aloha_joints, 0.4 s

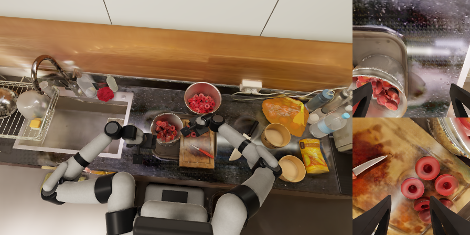R joints -47 37 -62 -92 -20 4 -73, 435 -82 93, -14 15 -98, 80 59 -2, 44. L joints -5 72 -6 -142 -24 -50 -91, 316 175 188, 4 -2 -100, -1 100 -2, 89. Camera 54 5 1173, 39 2 -92, 8 -100 1
[-0.082, 1.263, -0.100, -2.484, -0.422, -0.869, -1.596, 0.99, -0.820, 0.651, -1.082, -1.599, -0.349, 0.064, -1.273, 0.49]

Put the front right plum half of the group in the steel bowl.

[-0.082, 1.263, -0.100, -2.484, -0.422, -0.869, -1.596, 0.99, -0.813, 0.646, -1.081, -1.591, -0.357, 0.048, -1.260, 0.50]
